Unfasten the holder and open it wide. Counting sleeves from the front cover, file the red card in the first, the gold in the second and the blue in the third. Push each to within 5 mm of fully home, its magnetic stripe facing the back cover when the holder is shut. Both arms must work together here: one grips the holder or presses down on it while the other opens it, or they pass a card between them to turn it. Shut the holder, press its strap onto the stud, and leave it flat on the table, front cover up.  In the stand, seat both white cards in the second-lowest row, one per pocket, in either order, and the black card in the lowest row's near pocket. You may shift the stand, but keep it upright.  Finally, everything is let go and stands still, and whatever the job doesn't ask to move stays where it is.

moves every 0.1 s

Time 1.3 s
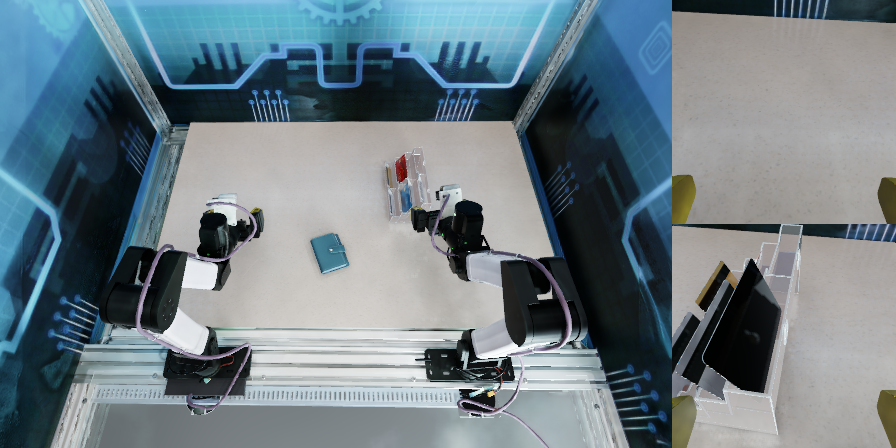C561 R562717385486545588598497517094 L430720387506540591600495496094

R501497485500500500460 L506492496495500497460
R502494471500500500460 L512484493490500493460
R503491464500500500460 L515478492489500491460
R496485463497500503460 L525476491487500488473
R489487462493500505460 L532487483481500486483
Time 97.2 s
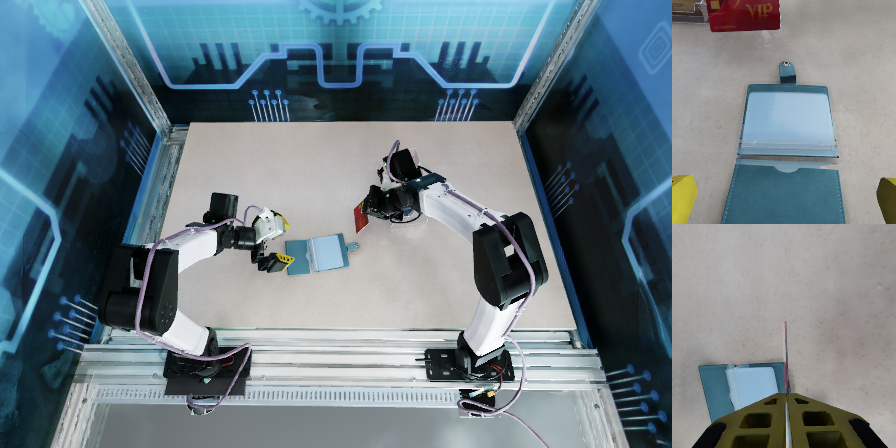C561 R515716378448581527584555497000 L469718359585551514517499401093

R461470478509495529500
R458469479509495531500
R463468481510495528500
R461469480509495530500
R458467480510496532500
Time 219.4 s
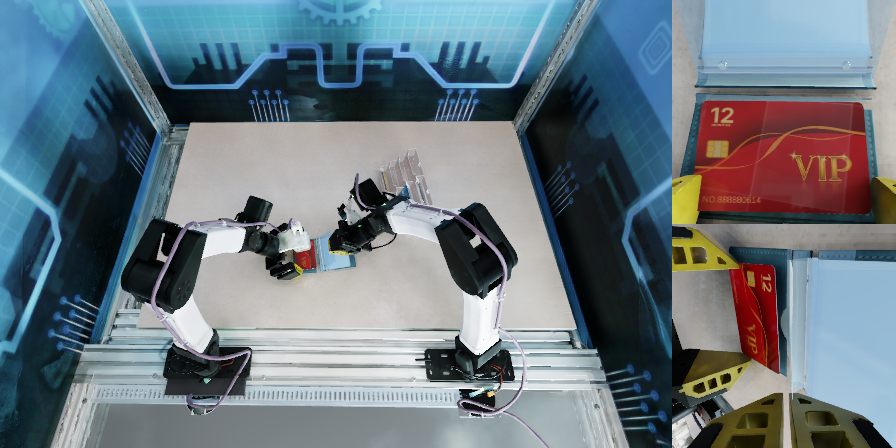C561 R493728357431572489571570510003 L472739359560579509513501401084

R507500500 L496506498
R507501500 L495506498
R507503499 L495506498499500503490
R507504499 L495507497499500503490
R508506499 L495507498499500503490
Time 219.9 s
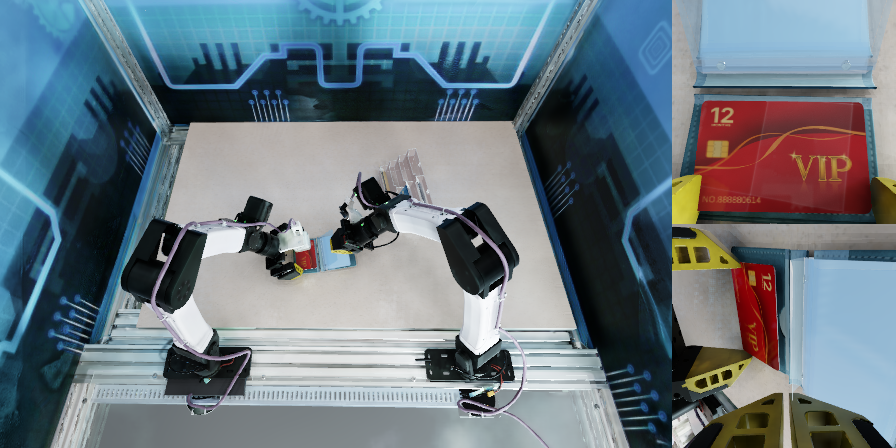C561 R494728357430571488570571511003 L473739359560579509513501401084

R508506499 L495507498499500503490
R507506499 L495507497499500503490
R507506498 L495507497499499503490
R506507498 L495507497499499503490
R506507498 L495507498499500503490
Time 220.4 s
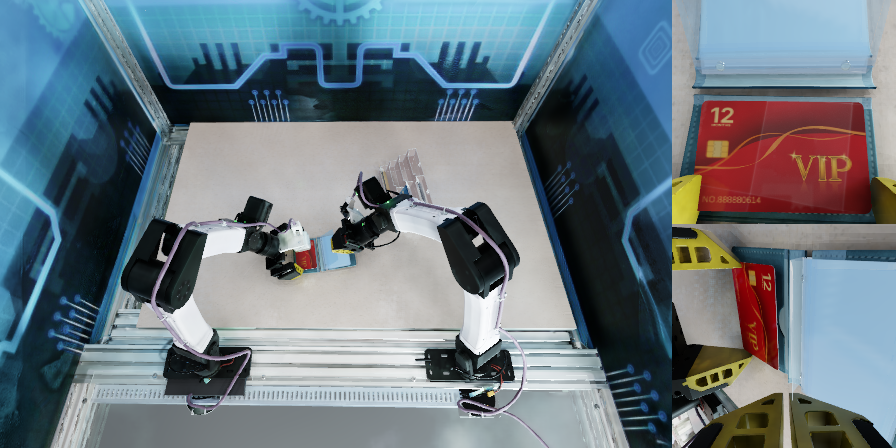C561 R494728358430570488570571511003 L473739359561579509513501401084

R506507498 L495507497499500504490
R506507498 L494507497499500504490
R505506498 L494507497498499504490
R503506498 L495507497498499504490
R502506499 L494507497498499504490
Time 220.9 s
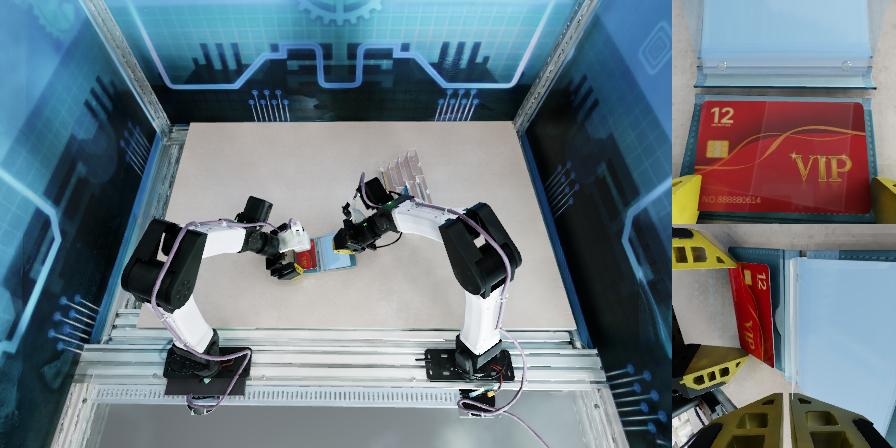C561 R495728357430570489570571510003 L473739359561579509513501401084

R502505499 L494507497499500504490
R501504499 L494506498499500504490
R501504499 L495506498499500504490
R501504499 L495506498499500504490
R501503499 L494506498499500504490
R501503499 L495506498499500504490
R501503499 L495506498499500504490
R501503499 L494506498499500504490
R501503499 L495506498499500504490
R501503499 L495506498499500504490
R501503499 L495506498499500504490
R501503499 L495506498499500504490
R501503499 L494506498499500504490
R501503499 L495506498499500504490
R501503499500500499528 L495506498499500504490
R501503500500500499528 L495506498499500504490
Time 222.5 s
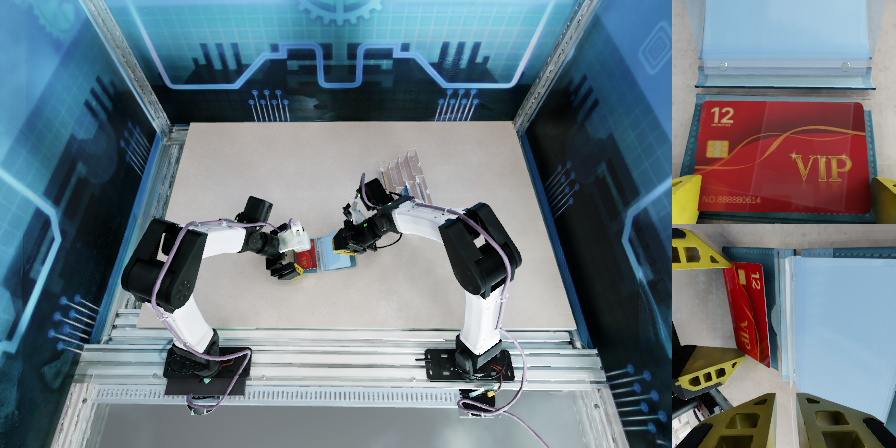C561 R496729357431571489571570509019 L473739359561579509513501401084

R500501500500500499520 L495506498499500504490
R498498502 L495506498499500504490
R498497502 L495506498499500504490
R498497502 L495506498499500504490
R498497502 L494506498499500504490
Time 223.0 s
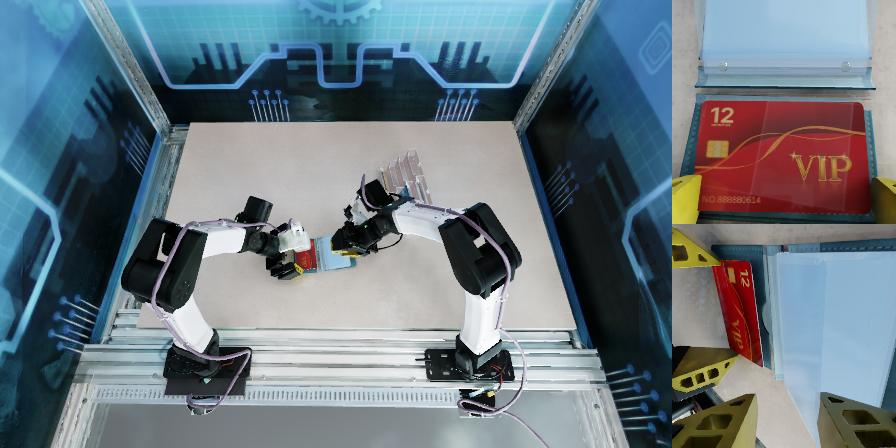C561 R496730357432572489572569508029 L473739359561579509513501401084

R497497502 L495506498499500504490
R503498502502500502500 L495506498499500504490
R509500502502501502500 L495506498499500504490
R510503501 L495506498499500504490
R511506501 L495506498499500504490
R509505501502500502500 L495506498499500504490
R507504501503499503500 L495506498499500504490
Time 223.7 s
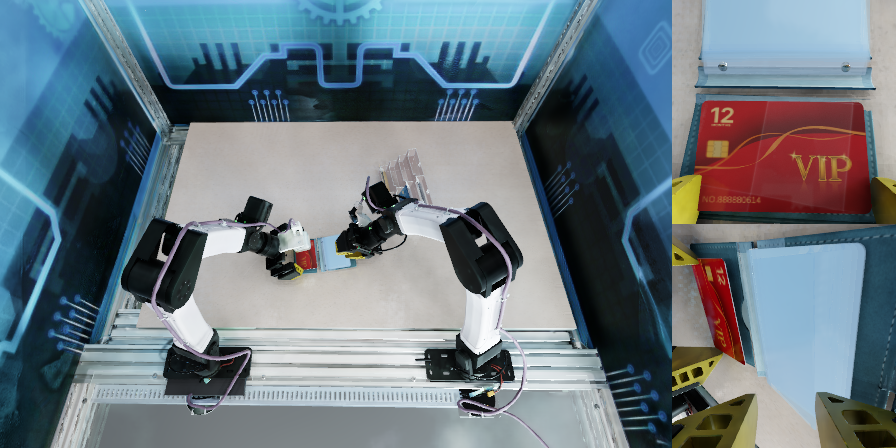C561 R500732357432573489573568506029 L473739359561579509513501401084

R504503501503499503500 L495506498499500504490
R506506501503500502500 L494506498499500504490
R507508501503500501500 L495506498499500504490
R507509501 L495506498499500504490
R508512500 L495506498499500504490
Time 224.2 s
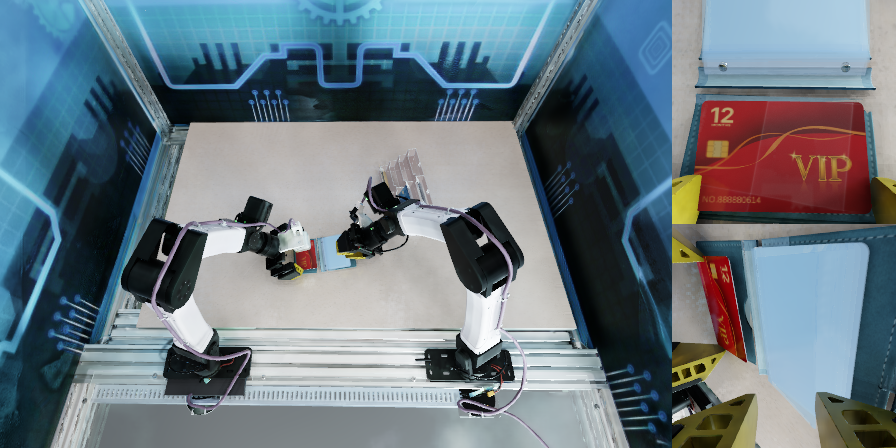C561 R500732356430571488570571507029 L473739359561579509513501401084

R509514500 L495506498499500504490
R509515500 L495506498499500504490
R509515500 L495506498499500504490
R509515500502501498500 L495506498499500504490
R509515500502501497500 L494506498499500504490
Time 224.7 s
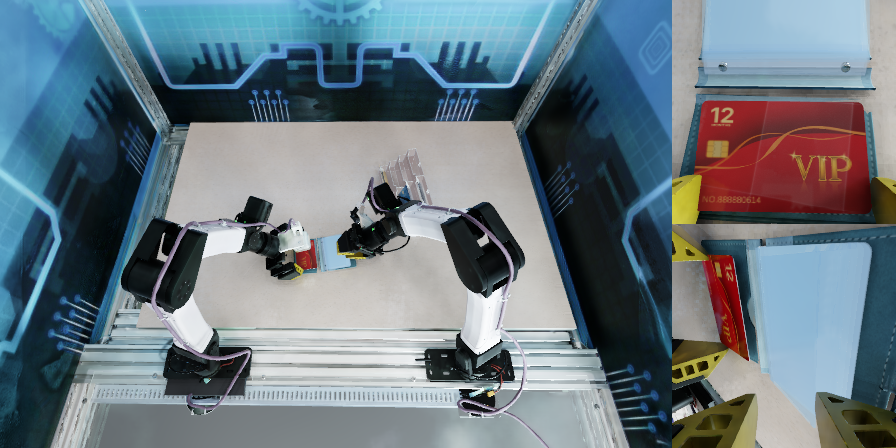C561 R500732356429569489569572508029 L473739359561579509513501401084

R509515500502501497500 L495506498499500504490
R509515500501501497500 L495506498499500504490
R509515500501501497500 L495506498499500504490
R509515500501501497500 L494506498499500504490
R509515500502501496500 L494506498499500504490
R505503500502501496493 L495506498499500504490
R502490500502501496493 L495506498499500504490
R501490500501501497495 L494506498499499504490
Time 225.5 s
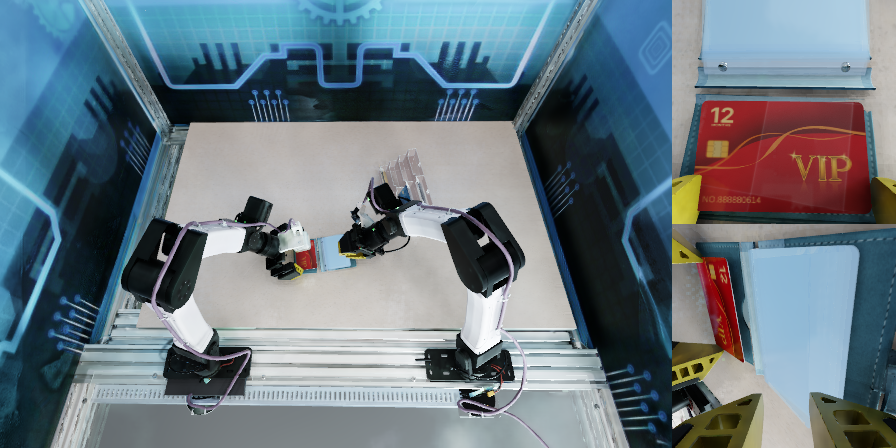C561 R501732356430571489570571508023 L473739359561579509513501401084

R501489501 L494506498499500504490
R499489502 L494506498499500504490
R498489504 L494506498499500504490
R504490501503502500500 L497494499499500504490
R508492498504502499500 L499484500499500504490
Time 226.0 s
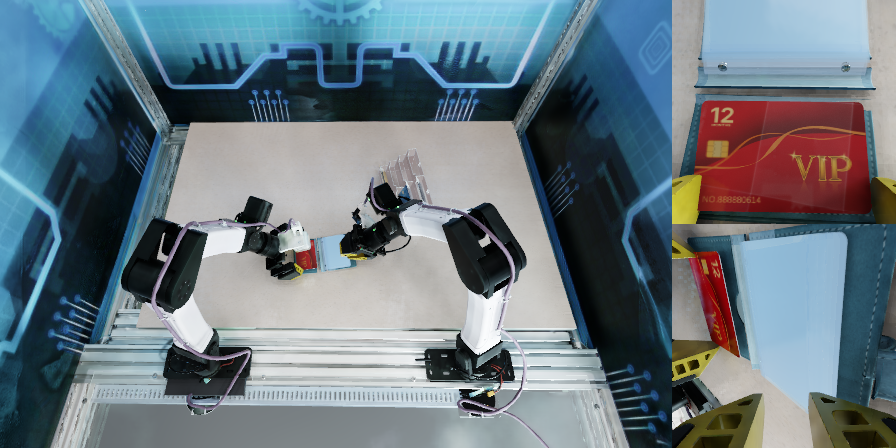C561 R502731356431572489571570507023 L473739359561579509513501401084

R510494496503503499500 L500479502499500503490
R515502490501503498500 L500480502500500503490
R517508488500503497500 L500480503
R517508490500503497500 L501481505503500501490
R511507496501503499500 L502481506504500500490
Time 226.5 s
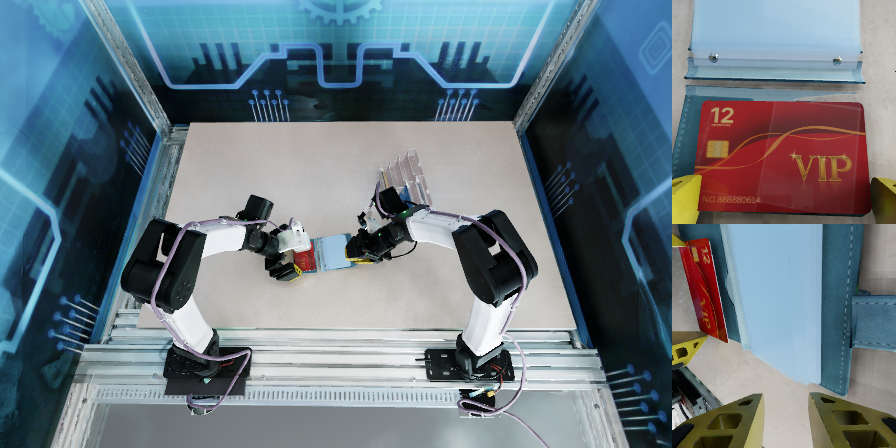C561 R505731352433574491574568506023 L472739358558581506514497401084

R506507500 L503481507504500500490
R503509501 L505480508503500504490
R502510502 L508482508503500508490
R502510502 L508487507502500508490
R502510501 L505493504500499510490
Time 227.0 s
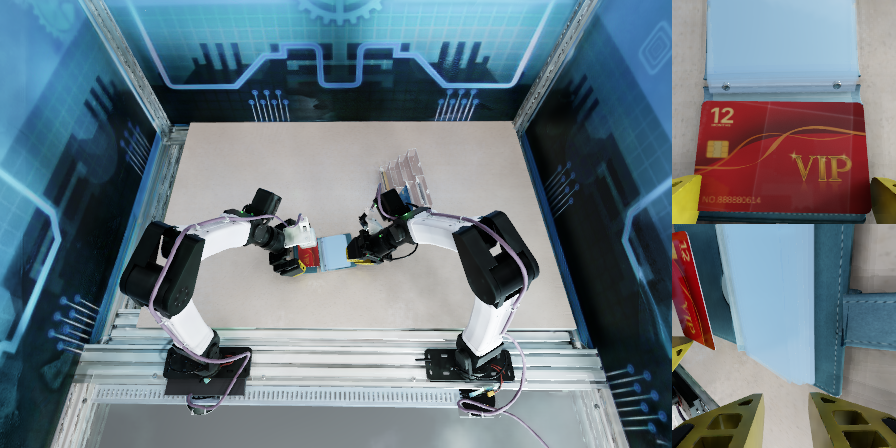C561 R506732352433573492573568507023 L475735359553584507511501401084

R503509500 L503496503498498512490
R503510500 L503496504499498510490
R503509499 L501499503499498507490
R503509499 L497504501498497505490
R503508499 L496505501498497503490
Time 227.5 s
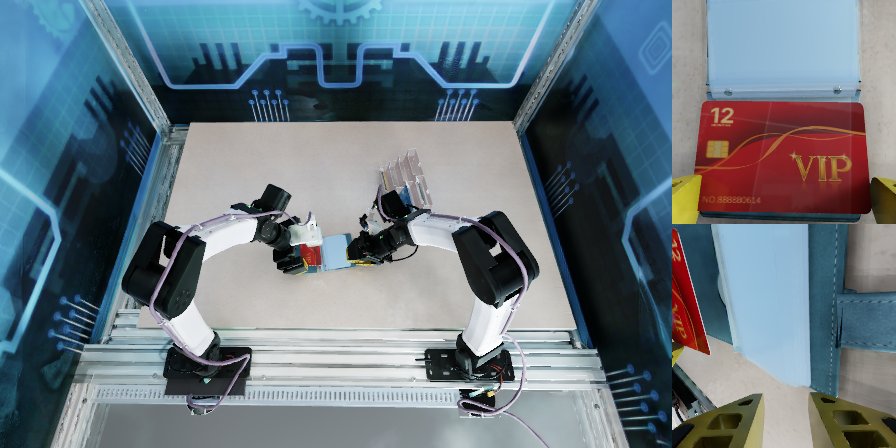C561 R506733352433573493573568507023 L476733359546589507512502401084

R502506501 L498503502498498502490
R501504502 L500503502
R501503501 L500502502
R501503499 L500502502
R501502498
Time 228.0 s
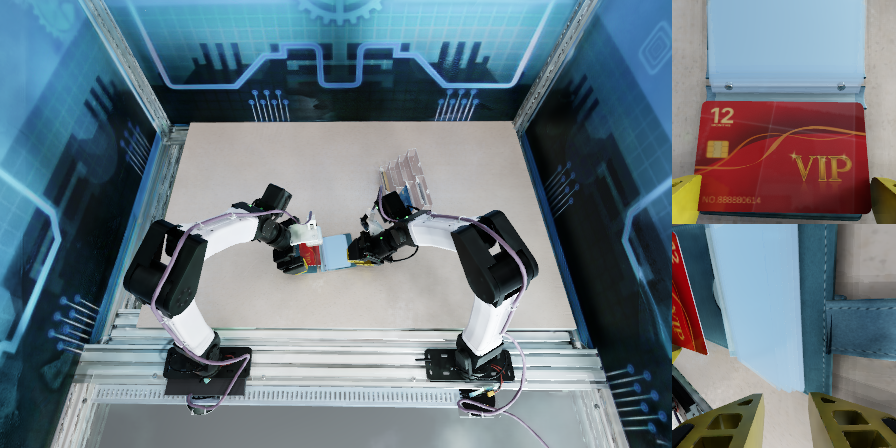C561 R506734353432573494573568506023 L475734359544589506513501401084

R501501499
R500501499
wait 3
R499502499 L507501501501500499490
R498504499 L513502502
R498504499 L513502502
R498503499 L514501504502500498490
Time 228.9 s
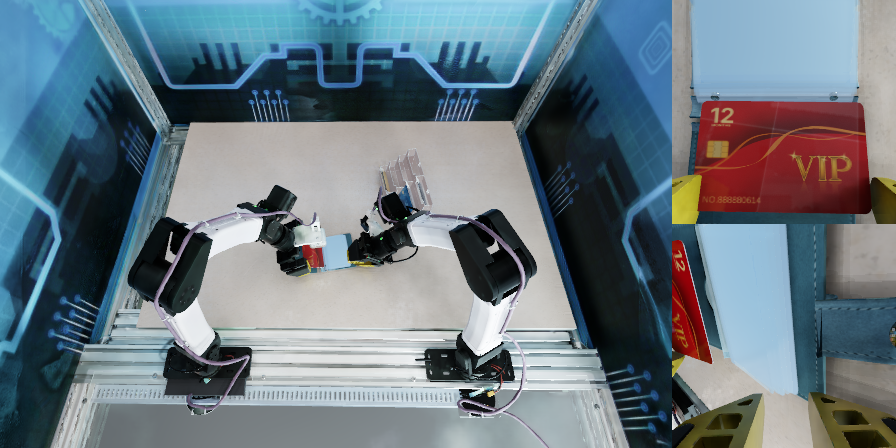C561 R506735352433574493574568505023 L478735358544590504513498401084

R498502499 L513500507503499497490
R498502500 L514500508503499497490
R498502499 L514499508503500497490
R499503499 L512499508504500497490
R499504499 L510500507504500497490
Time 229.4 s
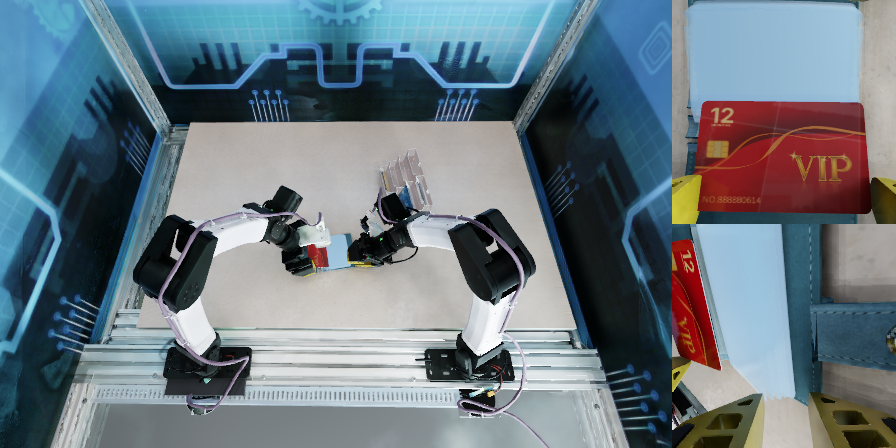C561 R506736352433574493573568505022 L481736359544589504513498401084

R499505499 L508501506503500498490
R498505499 L508502506503500498490
R498503500 L507503505503500498490
R498502500 L506504505503500499490
R499503500 L505504504
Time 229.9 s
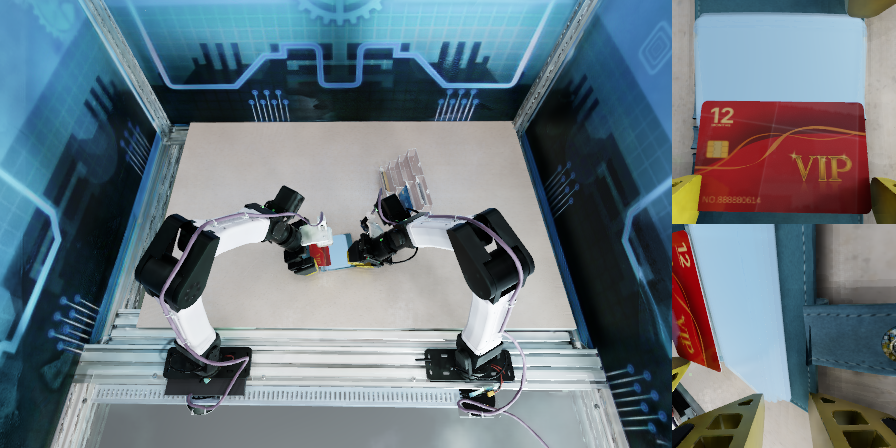C561 R506737352433574493573568505022 L482736360545589505514499401084

R499503500 L503505503
R499502500 L503505502
R499503499 L503505502
R499502499 L502504502
R500502500 L502504501
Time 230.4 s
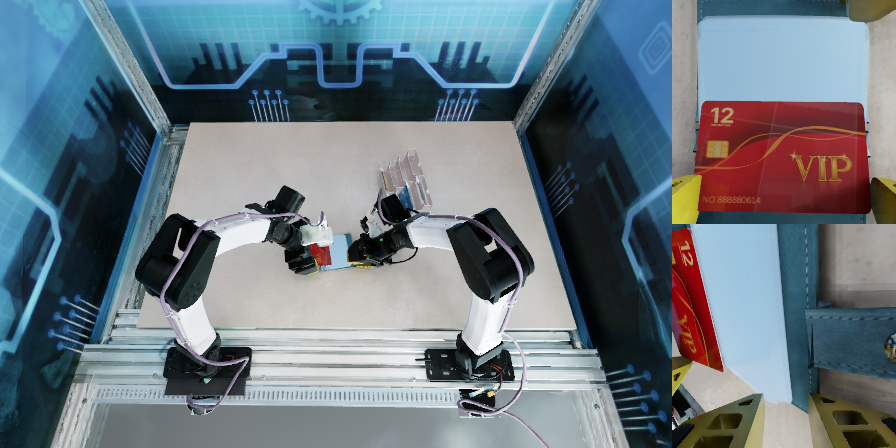C561 R506737353432573494573568506022 L483736360546589506514500401084

R500502500 L502504501
R500502500 L502504501
R500502500 L500504500
R500502500 L499503498
R501502500 L498503498
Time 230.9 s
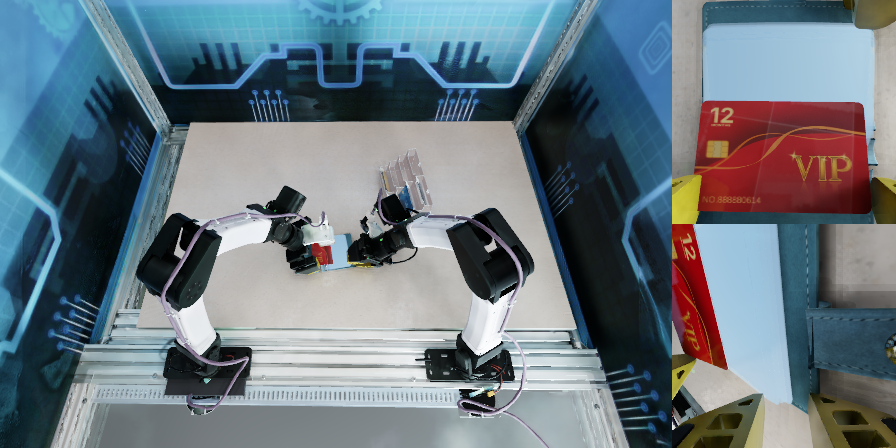C561 R506737353432573494573568506022 L483736361546588507513501401084

R501502500 L498503498
R501502500 L498503498
R500502500 L498503498
R500502499 L498503498
R500502500 L498503497
R501502500 L498503497
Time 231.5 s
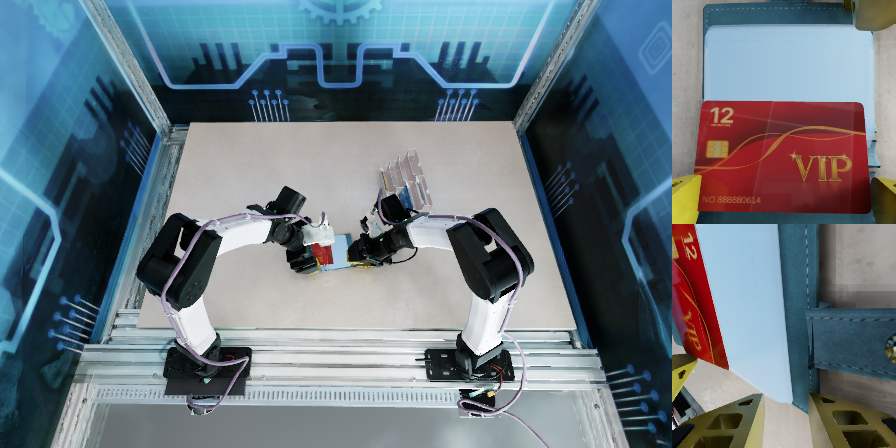C561 R506737353432573494573568506022 L484736361547588508513502401084

R501502500 L498502497
R500502500 L497502498
R500502499 L497502498
R500502500 L497502497498500501490
R501502500 L497502497
R501502500 L498502497
R501502500 L497502497
R500502499 L498502498
R500502499 L498502498
R500502500 L498501498
R501502500 L498501499
R501502500 L498501499
R501502500 L498501499
R500502500 L499501498
R500502499 L499501498
R500502500 L499501498497500500490
R501502500 L498501499497500500490
R501502500 L499501498497500500490
R501502500 L500501497497500500490
R500502499 L500501498497500500490
R500502499 L500501498497500500490
R500502499 L500500497
R501502500 L500500497
R501502500 L500500498
R501502500 L500500498
R500502499 L500500497
R500502499 L500500497
R501502500 L500496499
R501502500 L500492501
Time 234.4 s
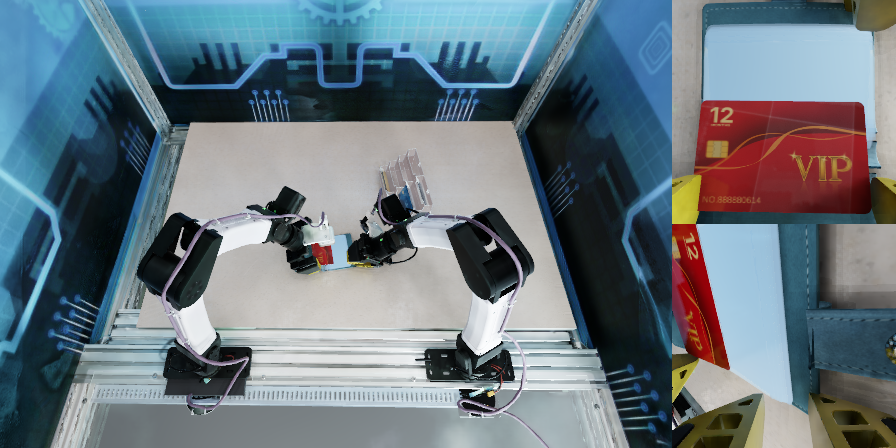C561 R506737353432573494573568506022 L484736361547588507514501401084

R501502500 L500492501
R500502499 L500492500
R500502499 L500493500
R501502500 L500493501
R501502500 L500493501
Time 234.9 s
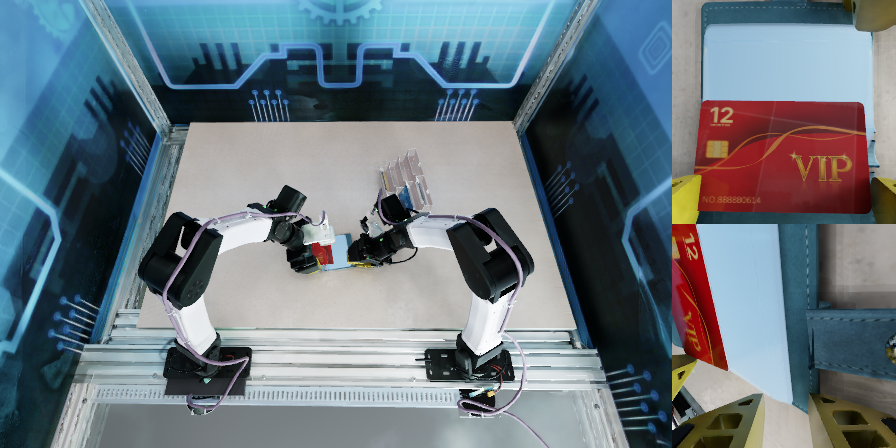C561 R506737353432573494573568506022 L484736361546588506514500401084

R501502500 L500493501
R500502499 L501494501
R500502499 L502494502
R500502500 L502495503
R501502500 L503495503
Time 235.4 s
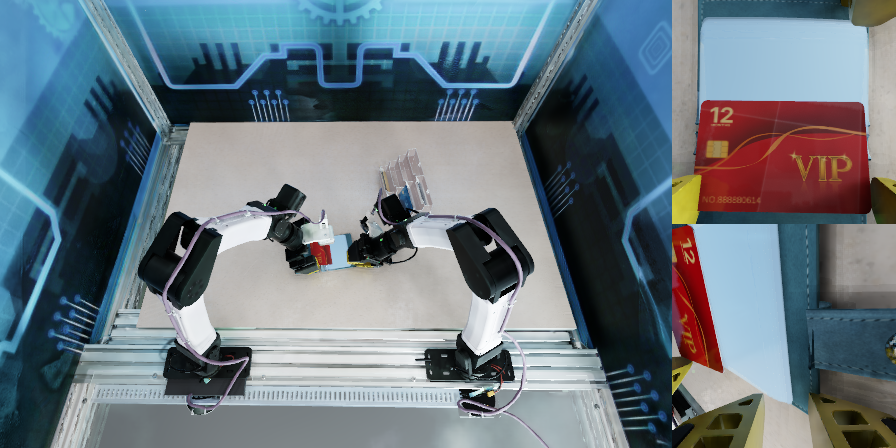C561 R506737353432573494573568506022 L483736360545589504514497401084

R501502500 L503495503
R501502500 L504496503
R500502499 L504495503
R500502499 L504496503
R501502500 L504496503
R501502500 L504496503
R501502500 L503496504
R500502499 L503496503
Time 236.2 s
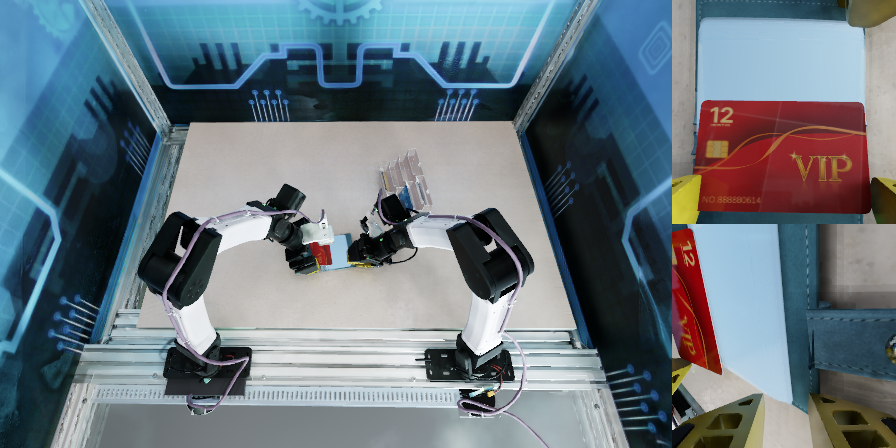C561 R506737353432573494573568506022 L483736360546589503514497401084

R500502499 L502497503
R500502500 L502497503
R501502500 L502497503
R501502500 L502497503
R501502500 L502497503
R500502499 L502497503
R500502499 L502497503
R501502500 L501498502
R501502500 L501498502
R501502500 L501498501
R500502499 L501498501
R500502499
R500502500
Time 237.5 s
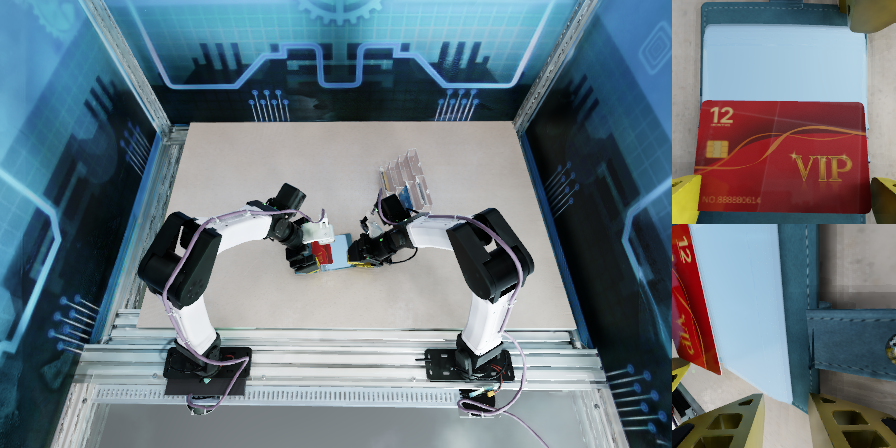C561 R506737353432573494573568506022 L483735361546589504514498401084

R501502500
R501502500 L495499498501500500490
R501502500 L491499497502501501490
R500502500 L490500496
R500502499 L486505494
R500502499 L483510492
R501502500 L484512490497499502490
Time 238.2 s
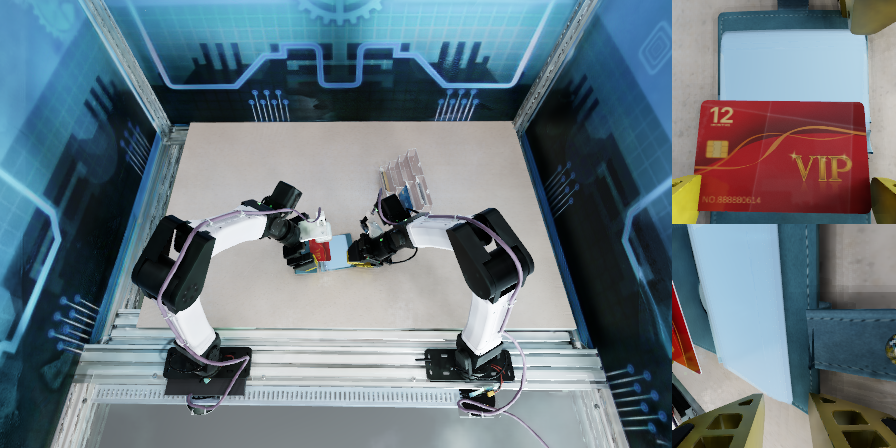C561 R506737353432573494573568506022 L482733362547588507513502401084

R501502500 L485511490497499502490
R501502500 L486509490497500502490
R500502499 L486508491
R500502499 L488510491497500501490
R501502500 L490513489497500501490
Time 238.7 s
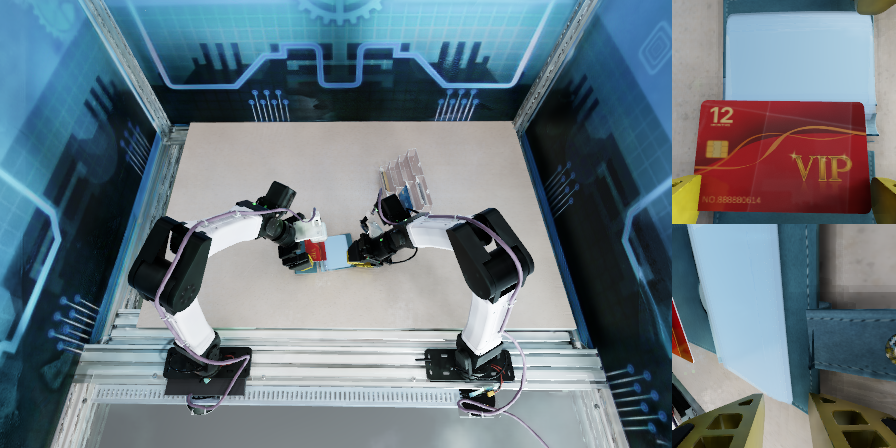C561 R506737353432573494573568506022 L479733362547588508513502401084

R501502500 L492513489496500502490
R501502500 L494511490497500502490
R500502499 L494509492497499501490
R500502499 L494509492497499501490
R501502500 L494509492497499501490
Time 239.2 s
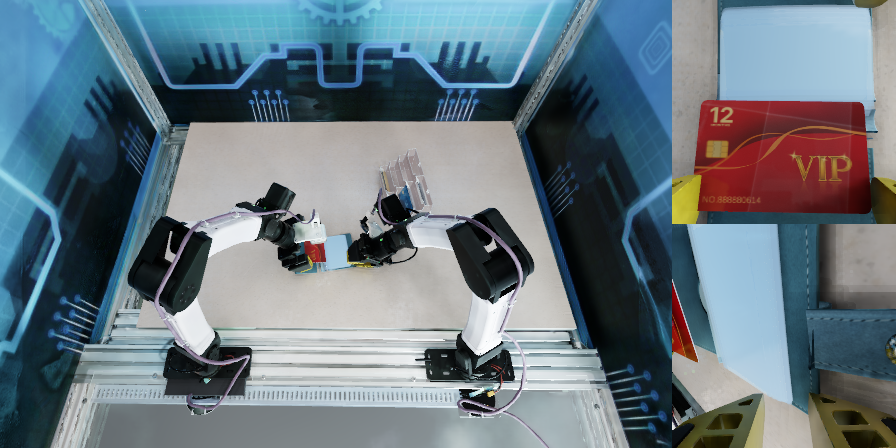C561 R506737353432573494573568506022 L479734361547588508512502401084

R501502500 L494509491496499502490
R501502500 L494508492497499502490
R500502499 L496505495
R500502499 L497504496
R501502500 L498501499
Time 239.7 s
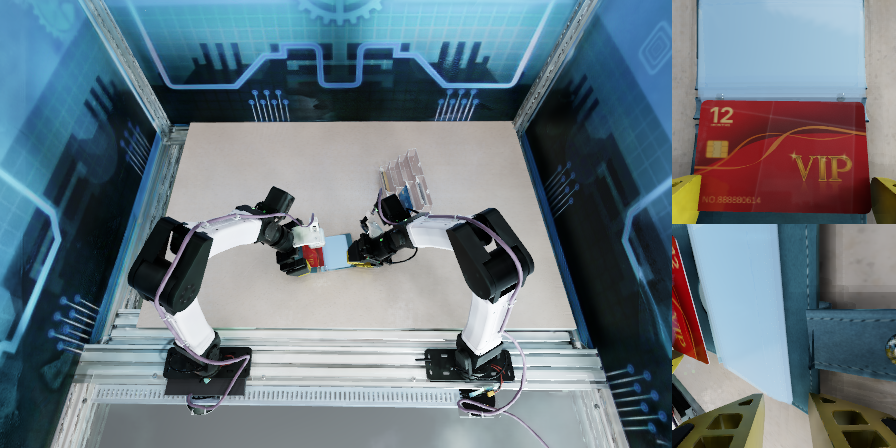C561 R506737353432573494573568506022 L478736359546588506513500401084

R501502500
R501502500
R500502499
R500502499
R501502500 L500502500
R501502500 L501503500499500502490
R501502500 L502503500
R500502499 L503503501
R500502499 L504503501
R501502500 L504503502
R501502500 L504503502
R501502500 L504503502
R500502499 L504503502
R500502499 L504503502
R501502500 L504503502
R501502500 L504503502
R501502500 L503503501
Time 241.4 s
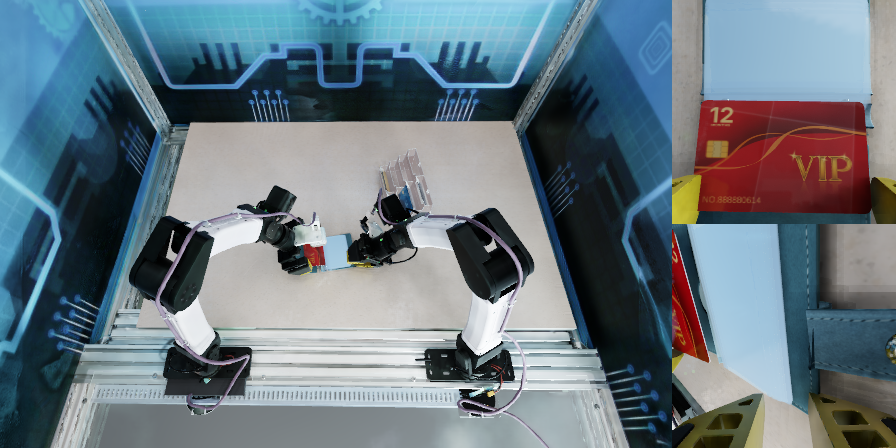C561 R506737353432573494573568506022 L478736360546589506513500401084

R500502499 L500504499
R500502499 L499503499
R501502500 L499502499
R501502500
R501502500
R500502499
R501502499
R501502500 L499501499
R501502500 L499501498
R501502499 L499501497
R500502499 L499501496
R501502499 L499501496
R501502500 L499501496
R501502500 L499501496
R501502500 L499501496
R501502499 L499501496
R500502499 L499501496
R500502499 L499501496
R501502500 L499501497
R501502500 L499501497
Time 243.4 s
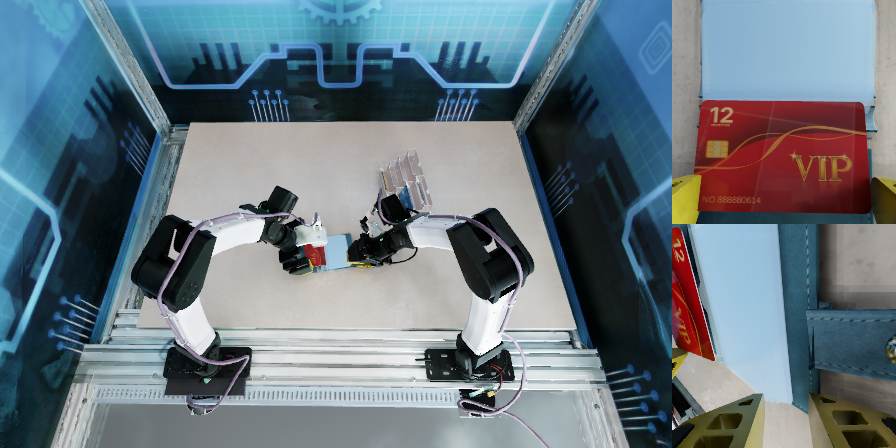C561 R506737353432573494573568506022 L479736360545589507513501401084

R501502500 L499501497
R501502499 L499501497
R501502499 L499501497
R500502499 L499500497
R501502499 L499500497
R501502500 L499500497
R501502500 L499500498
R501502499 L499501498
R500502499 L499500498
R501502499 L499500498
R501502500 L499500498
R501502500 L499500498
R501502499 L499500498
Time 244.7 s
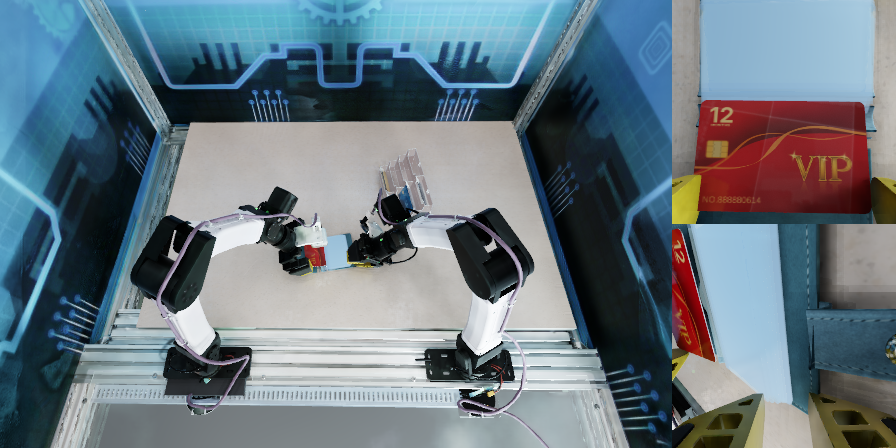C561 R506737353432573494573568506022 L479736360545589507514501401084

R501502499
R501502499
R501502500
R501502500
R501502499 L499501500
R500502499 L497501500
R500502499 L496501500
R501502500 L495501501
R501502500 L496500501
R501502500 L496501501
R501502499 L497501500
R501502499 L497501501
R501502499 L497501501
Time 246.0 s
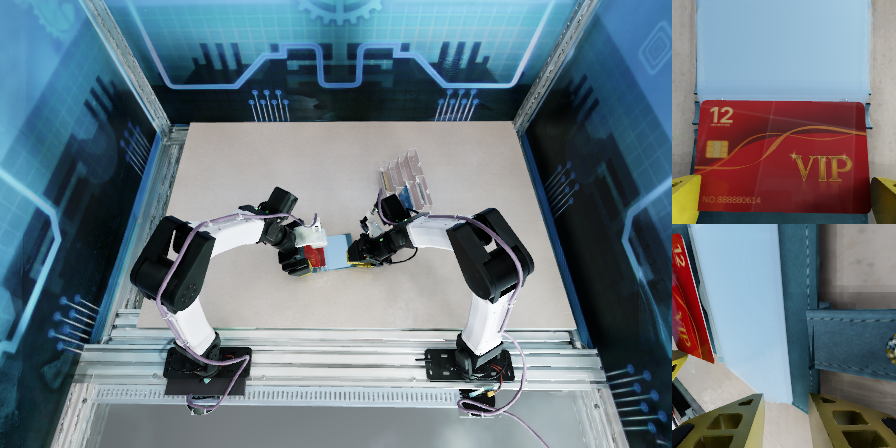C561 R506737353432573494573568506022 L478736359545589506513500401085

R501502499 L497501500
R501502499 L498501500
R501502499 L498501500
R501502500 L501498504
R501502499 L505493513505500497490
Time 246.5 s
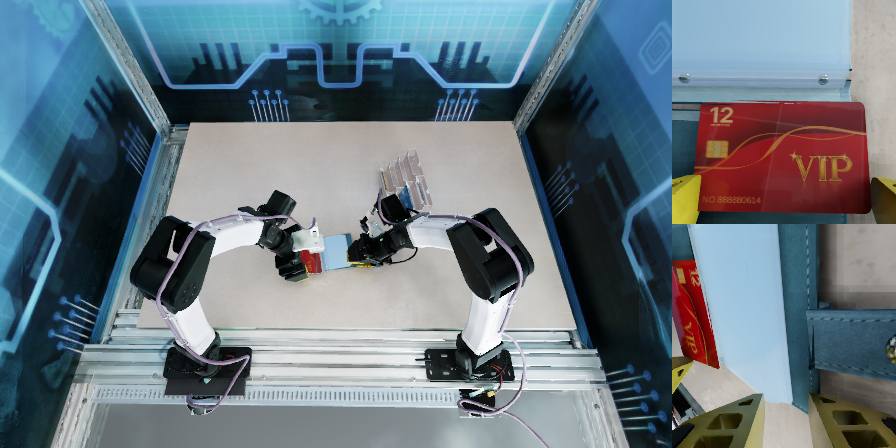C561 R506737353432573494573568506022 L476739356542591501513495401085

R501502499 L506493515506500497490
R500502499 L507493513506500497490
R501502499 L507493512506500497490
R501502500 L507494511505500497490
R501502500 L505494509504500498490
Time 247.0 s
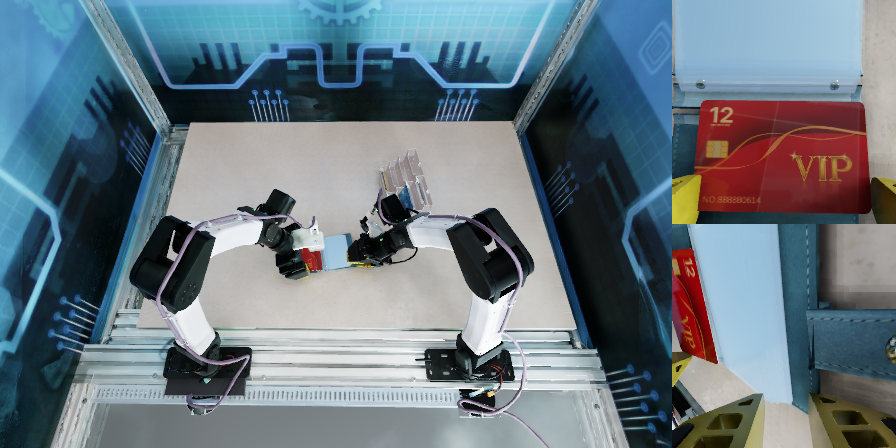C561 R506737353432573494573568506022 L476738358543590504513498401085

R501502500 L504495506503500498490
R501502499 L503496505
R500502499 L503497503
R500502499 L502497502
R501502500 L501498501
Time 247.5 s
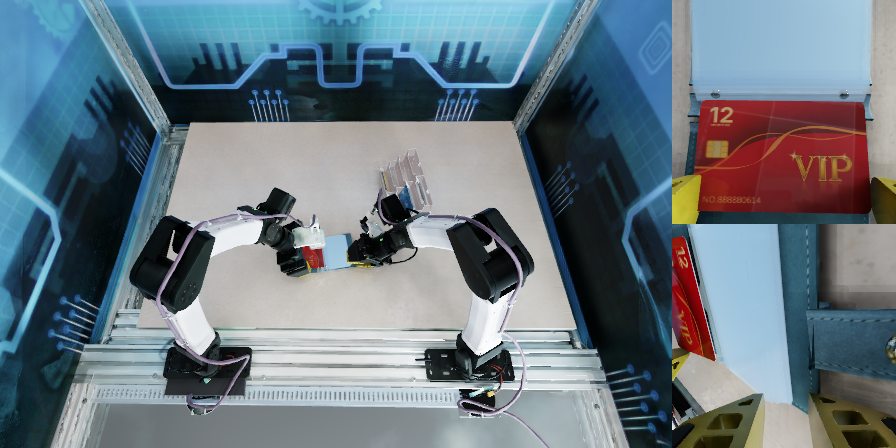C561 R506737353432573494573568506022 L477737359545589506513500401085

R501502500
R501502500
R501502499
R501502499 L501499498
R501502499 L502499498
R501502499 L502499498
R501502499 L502499498
R501502500 L502499498
R501502499 L501499499
R501502499 L501499499
R500502499 L501499499
R501502500
R501502500
R501502500
R501502499
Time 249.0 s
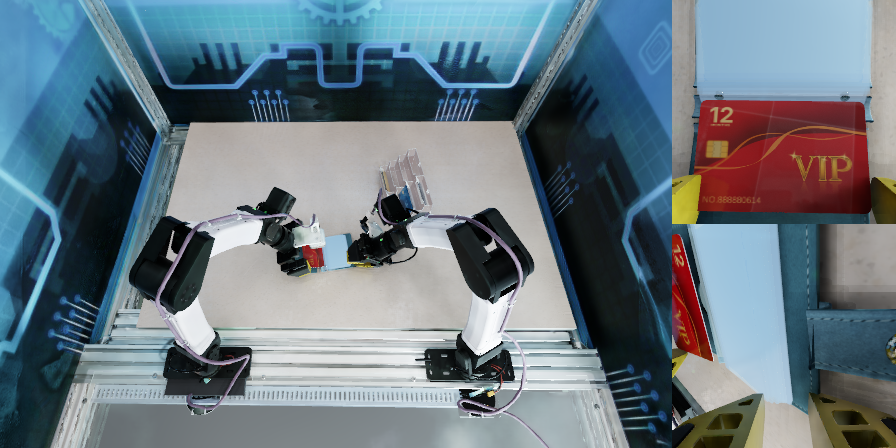C561 R506737353432573494573568506022 L477737359545589506513500401085

R501502499
R501502499
R501502499
R501502499
R501502500 L500501499
R501502500
R501502499
R500502499
R501502499
R501502500
R501502500
R501502499
R501502499
R501502499
R501502500
R501502500 L500501500
R501502499 L500502500
R500502499
R501502499
R501502500 L501502500
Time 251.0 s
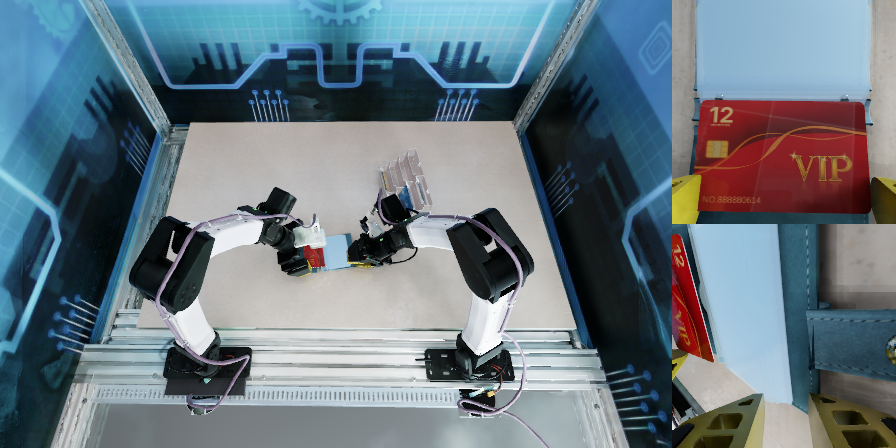C561 R506737353432573494573568506022 L478737359545589506513500401085

R501502500 L502502499
R501502499 L502502500
R501502499 L503502500
R501502499 L503502501
R501502499 L504502501
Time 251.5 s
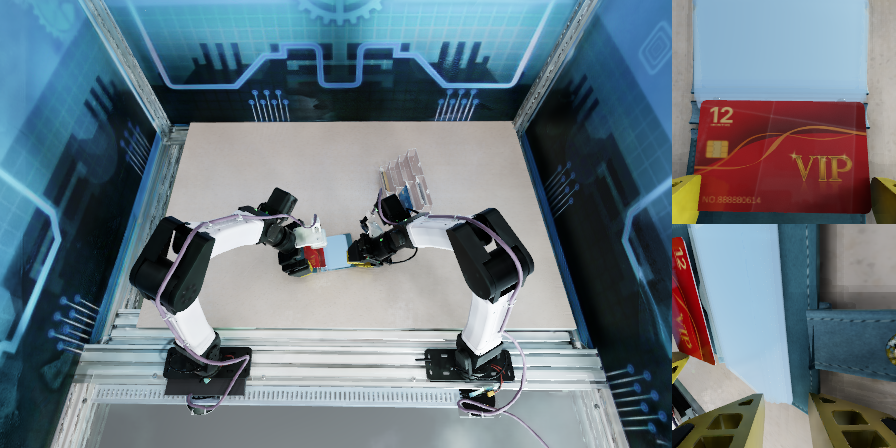C561 R506737353432573494573568506022 L478737359545589506514500401085

R501502500 L503502501
R501502500 L503502502
R501502499 L503502502
R501502499 L503502502
R501502499 L503501502
R501502499 L503501502
R501502499 L503501502
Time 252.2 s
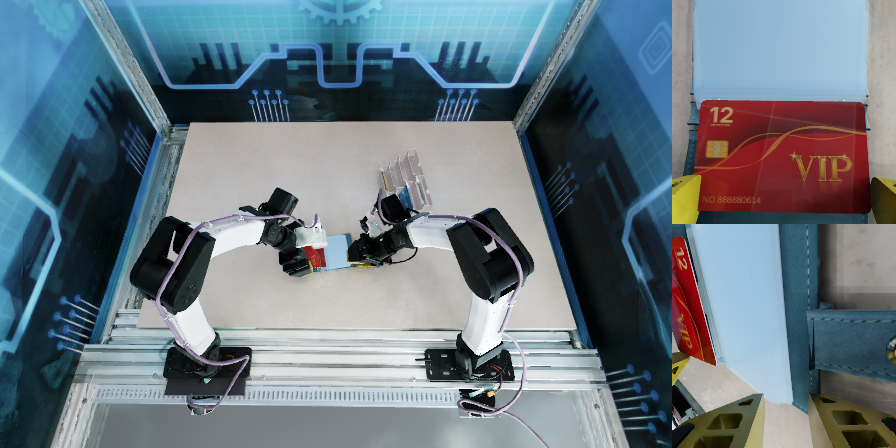C561 R506737353432573494573568506022 L479737359545589506514500401085

R501502499 L502501501
R501502499
R501502499
R501502499
R501502499 L499501501
R501502499 L499501501
R501502500 L498501501
R501502499 L497501501
R501502499 L497501502
R501502499 L497502501
R501502499 L497502501
R501502499 L497502501
R501502500 L497501501
R501502500 L497501501
R501502500 L497502501
R501502500 L497501501
R501502499 L497501501
R501502499 L497501501
R501502499 L497501501
R501502500 L497501501
R501502500 L498501501
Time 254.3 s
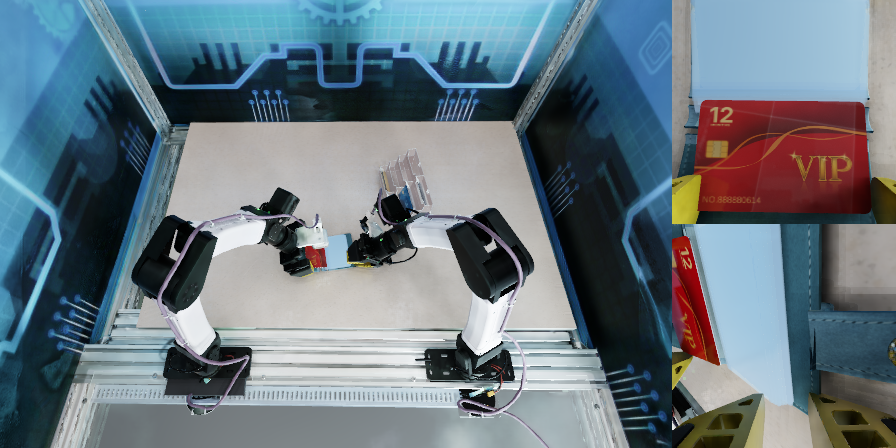C561 R506737353432573494573568506022 L479737359545589506513500401085

R501502499
R501502499 L498499500
R501502500 L498499500
R501502499 L498499500
R501502500 L498499500
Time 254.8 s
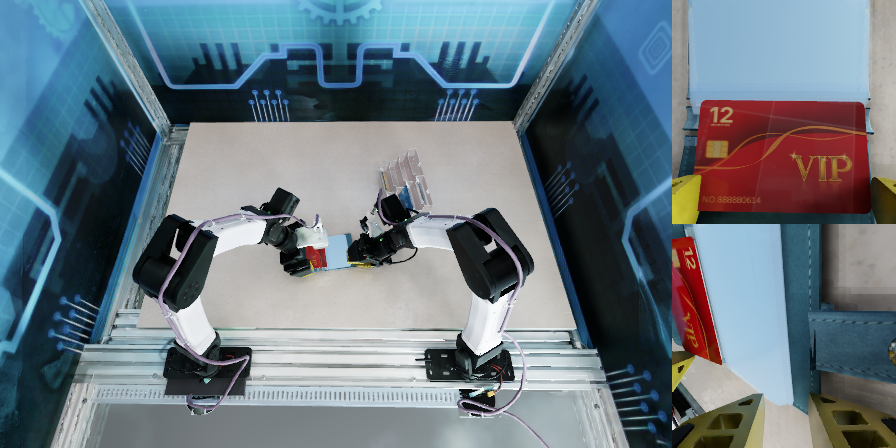C561 R506737353432573494573568506022 L479737359545589506513500401084

R501502500 L498499500
R501502499
R501502499
R501502499
R501502499
R501502499 L500499499
R501502500 L501499499
R501502499 L502499499
R501502499 L503499500
R501502499 L505499500
R501502499 L505500500
R501502499 L506500501
R501502499 L506500501
R501502499 L506500501
R501502500 L506499502
R501502500 L506500501
R501502499 L506500501
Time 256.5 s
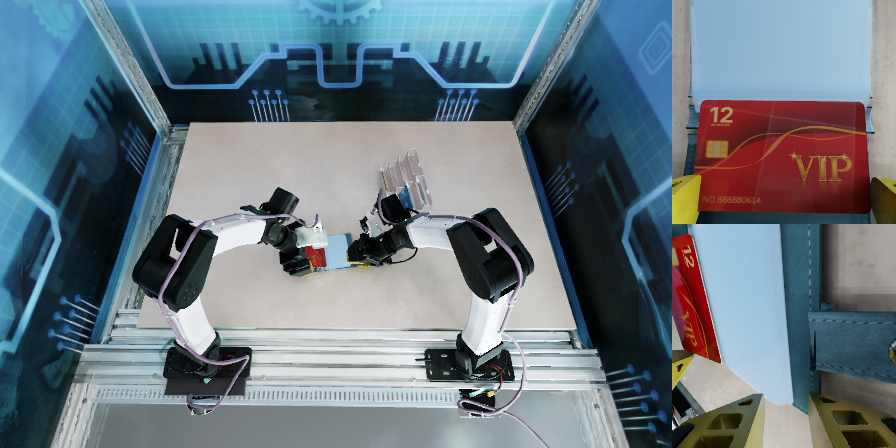C561 R506737353432573494573568506022 L479737359545589506513500401085

R501502499 L506500502
R501502499 L506499502
R501502499 L503500502
R501502499
R501502499
